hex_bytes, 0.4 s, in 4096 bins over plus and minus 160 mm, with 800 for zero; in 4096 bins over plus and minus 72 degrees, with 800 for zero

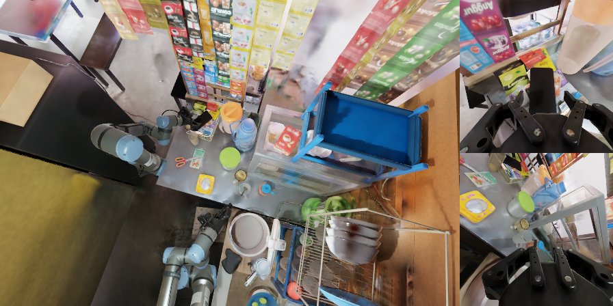R -6 1175 34, 48 50 72, 60 -79 15, 31. L -233 1364 650, 57 71 40, 59 -2 -81, 87. Camera 1496, 0 96 28, 100 0 0

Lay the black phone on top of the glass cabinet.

800800800800800800A817B280886A81681180A010
